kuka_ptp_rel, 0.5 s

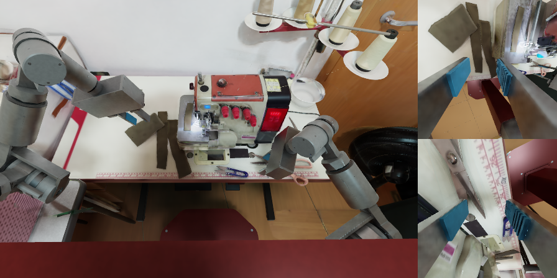R joints 121 -93 56 86 22 -102 -29, 331 -203 39, 9 21 -97, -93 37 -1, 53. L joints -126 -86 124 -107 -36 114 -54, 415 209 210, 14 -30 -94, 1 -95 30, 38. Torso joints 194. Base. Head 0 60. Camera 61 -1 709, 49 0 -87, -1 -100 0

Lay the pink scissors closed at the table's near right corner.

R: PTP_REL {A1 -1.14, A2 9.25, A3 7.75, A4 1.30, A5 3.96, A6 0.75, A7 -5.40}
R: GRIP(53.7)
L: GRIP(37.4)
